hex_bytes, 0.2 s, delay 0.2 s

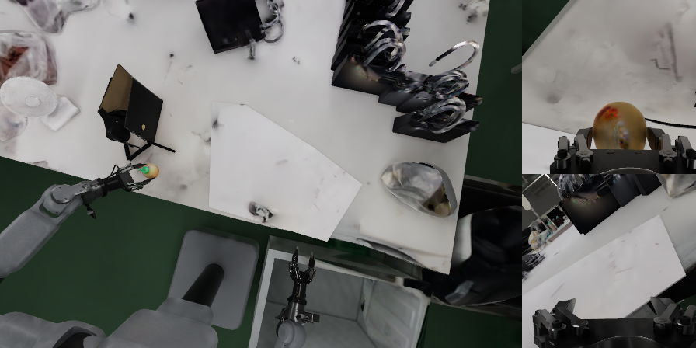R 178 1007 -226, 21 28 94, 75 57 -34, 88. L -443 992 92, 64 67 38, -51 0 86, 60. Camera 1077, 0 100 8, 100 0 0

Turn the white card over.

5267708837187A9AFD0008008008008008008007BF
